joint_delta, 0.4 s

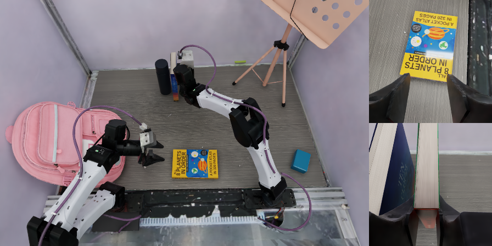R joints 39 128 102 7 37 12, 542 14 181, 97 2 -26, 1 -100 -1, 20. L joints -20 44 33 -30 56 36, 148 114 181, 11 -92 -38, -99 -12 0, 45. Camera -188 6 964, 51 2 -86, -2 -100 -4

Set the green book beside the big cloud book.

R496525496524499489517 L500500500500500500499
